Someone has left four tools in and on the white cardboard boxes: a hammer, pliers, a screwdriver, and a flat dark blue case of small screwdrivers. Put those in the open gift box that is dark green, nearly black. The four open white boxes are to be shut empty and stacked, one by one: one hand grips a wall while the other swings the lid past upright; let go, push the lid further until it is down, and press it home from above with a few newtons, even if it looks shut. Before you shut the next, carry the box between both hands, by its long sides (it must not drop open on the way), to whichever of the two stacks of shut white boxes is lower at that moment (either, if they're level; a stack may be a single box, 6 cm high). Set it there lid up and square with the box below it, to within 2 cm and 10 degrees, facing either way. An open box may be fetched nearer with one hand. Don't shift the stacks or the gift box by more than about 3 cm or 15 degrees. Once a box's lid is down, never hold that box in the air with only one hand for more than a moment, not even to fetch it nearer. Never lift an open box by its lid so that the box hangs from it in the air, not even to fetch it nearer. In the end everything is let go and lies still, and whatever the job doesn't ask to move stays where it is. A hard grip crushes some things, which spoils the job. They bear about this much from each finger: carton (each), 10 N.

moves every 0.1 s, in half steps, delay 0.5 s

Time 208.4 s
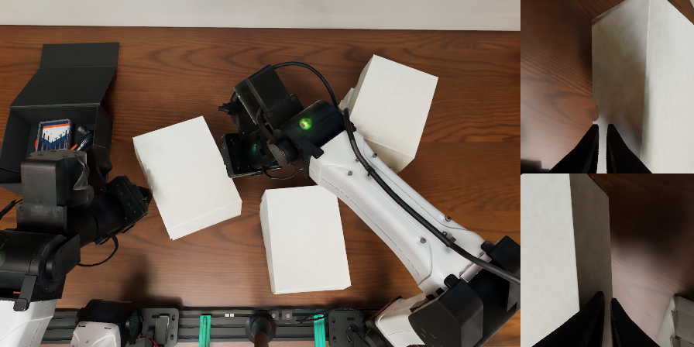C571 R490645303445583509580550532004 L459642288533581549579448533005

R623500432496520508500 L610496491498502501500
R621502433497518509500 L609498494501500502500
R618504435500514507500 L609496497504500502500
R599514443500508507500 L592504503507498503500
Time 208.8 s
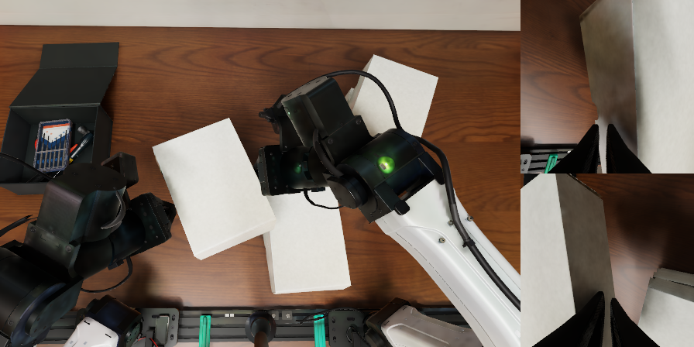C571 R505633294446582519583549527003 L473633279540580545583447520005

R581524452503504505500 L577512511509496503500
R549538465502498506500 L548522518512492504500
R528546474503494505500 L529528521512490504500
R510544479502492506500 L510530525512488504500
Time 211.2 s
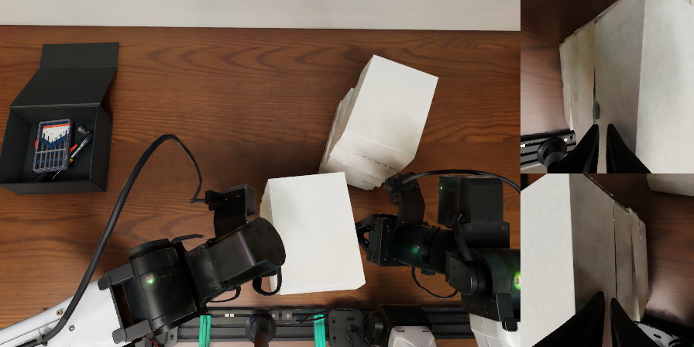C571 R543645274452582530587549507003 L508646270548581533584447507005

R491512487497498509500 L486520526507492507500
R491512487497498509500 L486520526507492510500
R492514488496498508500 L486520526507492510500
R492514488496498508500 L486520526507492510500
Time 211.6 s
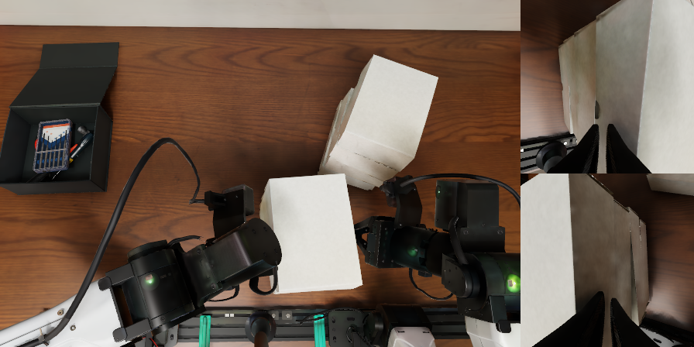C571 R543646274451582531587549508003 L508647271550580533584445507005

R492514488496498508500 L486520526507492510500
R515506494497498507500 L472510512504494507500
R538500503499498503500 L460500498502498503500
R551486507 L446490498
R562474513508496494500 L430488507506494508500
R550480510511496488500 L441502520506490513500
R535494505510496486500 L460508527509488513500
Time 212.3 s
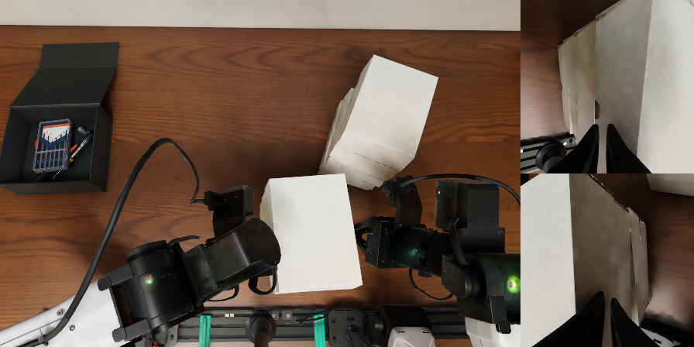C571 R543646274450581531586550508003 L508647271550580533583445506005

R525506498505498487500 L470514527509488513500
R527508496501502487500 L471514529509488513500
R528510495501504487500 L470514530510488515500
R528510495500506486500 L470514530510488515500
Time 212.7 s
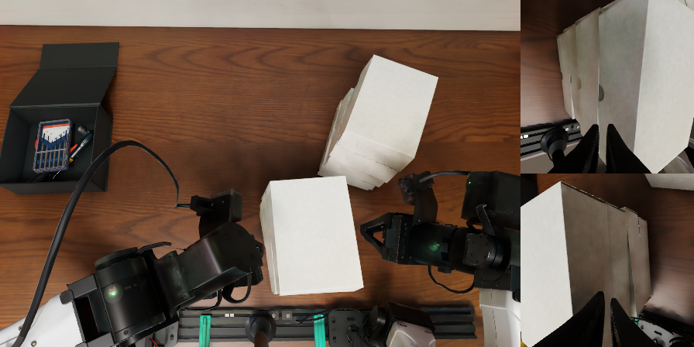C571 R548643275445578529583556506003 L503643266556578528580441505005

R524510496498504487500 L476512528511488512500
R517508496498504489500 L481508525509490510500
R512506497500504493500 L483508518507492507500
R506502498 L489508512504494507500
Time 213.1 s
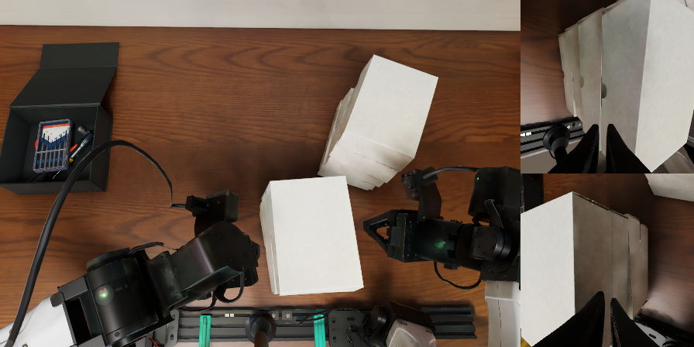C571 R548642276444578529582556510003 L503643266556578528581441505005

L494506506
L497508502
L499506498
L501506497
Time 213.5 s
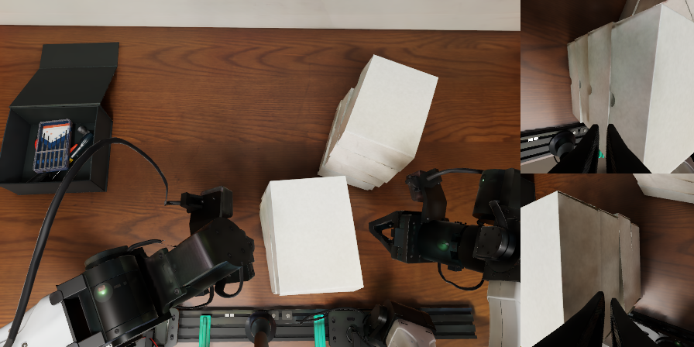C571 R551643275448580529585552509003 L500643269552579532583444506005

L501506497
L501506497
L501504497
hold
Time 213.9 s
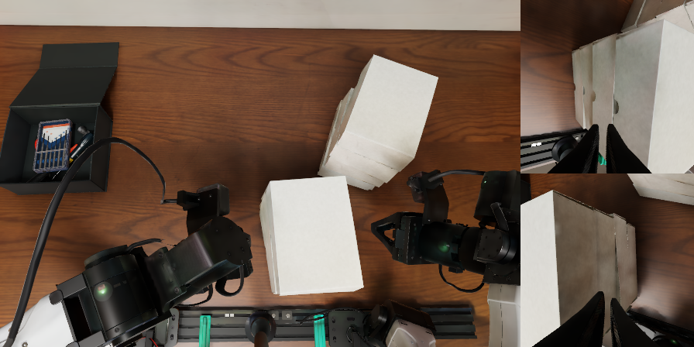C571 R552643275450581530586550509003 L499643270550579535583445506005

hold
hold
R508500502498506501537 L493492497499500498536
R517498503498510501537 L483484497499500498536
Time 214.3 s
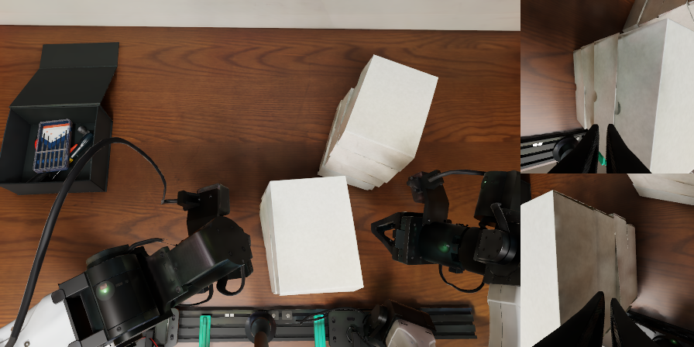C571 R552643275450581530586550509003 L499644270549580535584446507005

R536494507498524501517 L467462498501502497517
R550490510500532500500 L456438499503502493500
R559486508500538500500 L457416500505504489500
R561482507500538500500 L461404500507506486500
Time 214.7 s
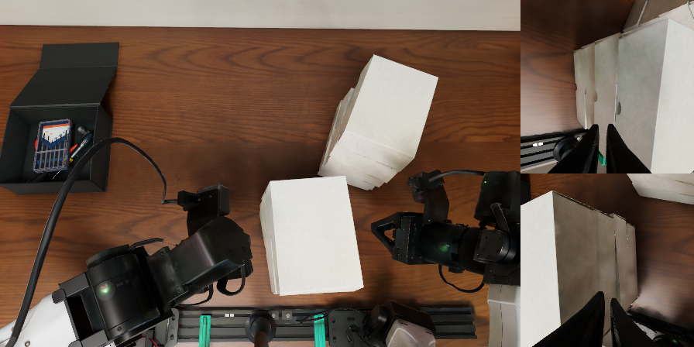C571 R552643275450581530586551508013 L499644270549580535584446507014

R548484504500532500500 L474420498507508486500
R537486501500524500500 L486436497508510487500
R522490500498514501500 L498454497507508488500
R510492500498506501500 L503462498505508489500
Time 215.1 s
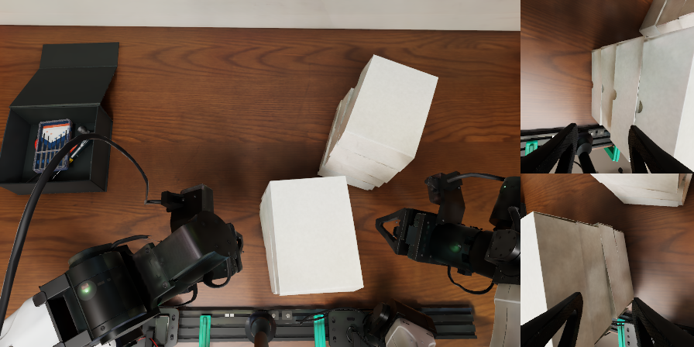C571 R559643277456581539586550492040 L490642270543584533586451511040

R504494499 L506466498505506489500
R503494501 L506466498506504491500
R503494501 L506466498506504491500
R503494501 L506466498506504491500
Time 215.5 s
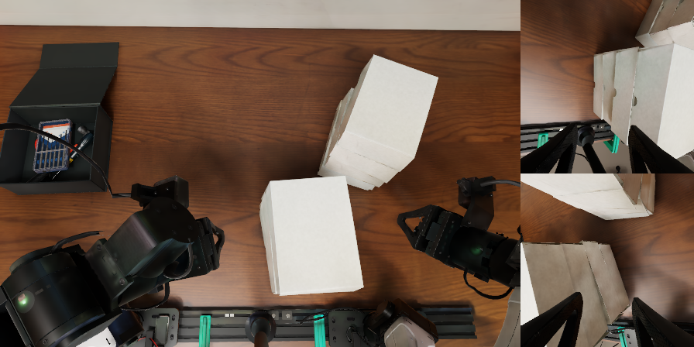C571 R566641277462581545584550480040 L485636270545583533586449511040

R502496499 L506474498506504491500
L503486498504502495500
L502492499
L503496501
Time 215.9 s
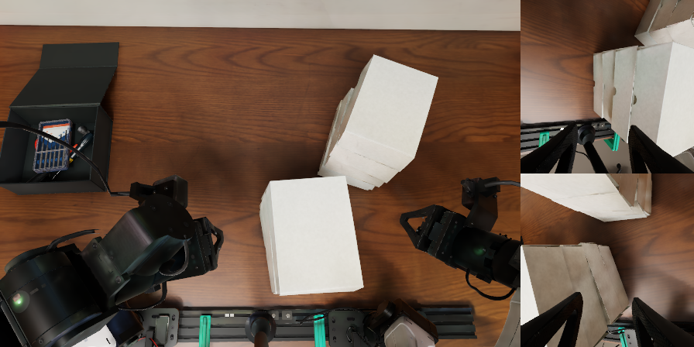C571 R566641277463581546584550479040 L485635270546583533585449510040

hold
hold
hold
hold
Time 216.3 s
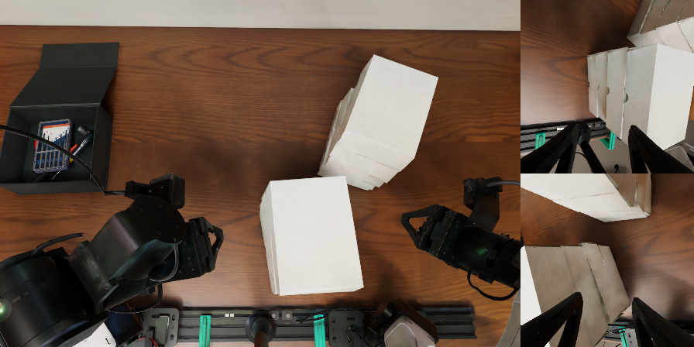C571 R566640277463581546584550479040 L485632269549580534584446507040

hold
hold
hold
hold
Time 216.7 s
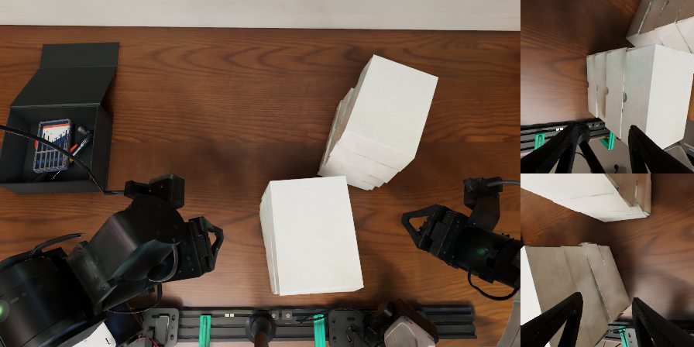C571 R566640277463581546584550479040 L485631269549580534584446507040

hold
hold
hold
hold
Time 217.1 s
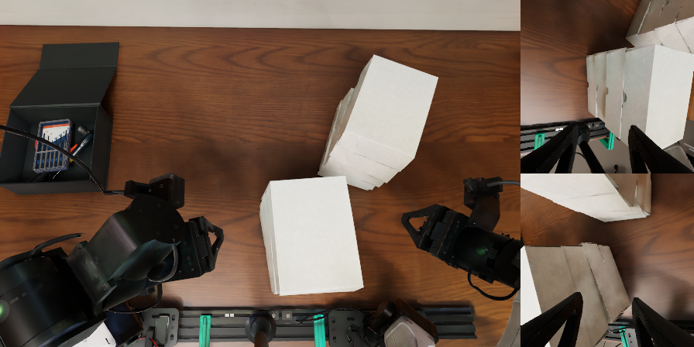C571 R566640277463581546584550479040 L486631270549580534584446507040

hold
hold
hold
hold
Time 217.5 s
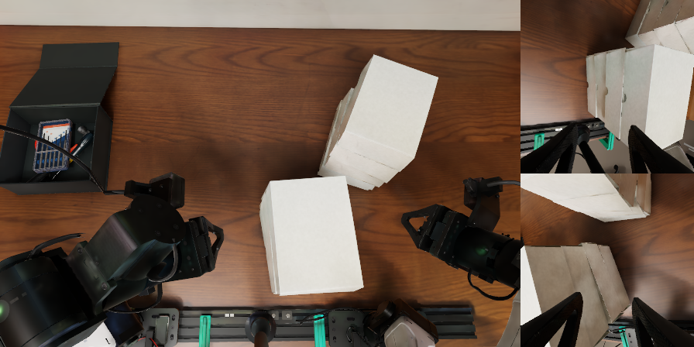C571 R566640277463581546584550479040 L486631270549580535584445507040

done
